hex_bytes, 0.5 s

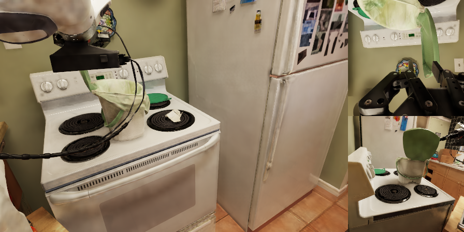R -261 61 624, -28 40 87, -96 -4 -29, 39. Camera 457, -2 43 90, 100 5 0

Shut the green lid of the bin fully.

7C08BF7CB7BE7C7776912
